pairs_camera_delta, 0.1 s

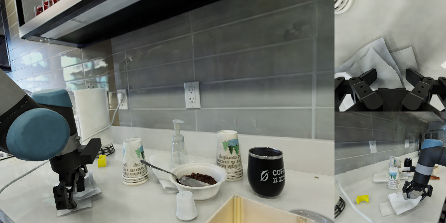R -250 240 521, 6 95 31, 8 30 -95, 59. Camera 288, -7 -99 -10

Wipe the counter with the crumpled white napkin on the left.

position x=+10 y=+0 z=-11 rotation rx=-0.1 ry=+0.1 rz=+0.1 grip=+1
